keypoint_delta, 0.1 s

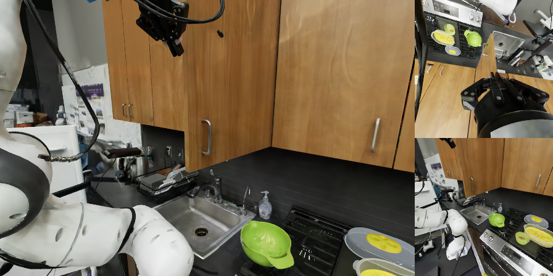R -72 -108 503, 33 79 52, -86 3 50, 10. Camera 722, 0 20 98, 100 0 0

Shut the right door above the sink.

R535515497481494523486492513
